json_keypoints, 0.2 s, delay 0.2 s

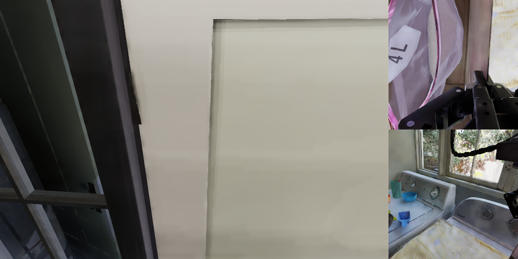R 479 -416 257, 0 -5 -100, 17 98 -5, 4. Camera -187 -1413 1011, -18 86 -48, 98 21 0
{"arm": {"points": [479.3, -410.5, 377.3, 476.8, -427.7, 258.0, 480.9, -404.3, 256.9]}}

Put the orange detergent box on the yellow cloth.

{"arm": {"points": [476.3, -542.2, 359.6, 474.2, -557.3, 240.1, 476.2, -537.4, 239.3]}}
